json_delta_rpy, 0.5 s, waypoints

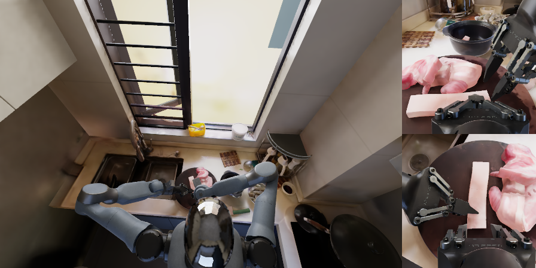R 342 67 295, 31 14 -94, 44 -90 1, 43. L 366 86 280, 22 -79 -57, -96 -26 0, 0. Camera -56 25 1433, 64 4 -76, 8 -100 2

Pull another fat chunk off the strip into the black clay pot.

{"right": {"position": {"x": -0.9, "y": 3.4, "z": -10.7}, "rotation": {"roll": 0.0, "pitch": -0.1, "yaw": -0.1}, "grip": 0.43}, "left": {"position": {"x": -0.2, "y": 0.2, "z": -0.2}}}
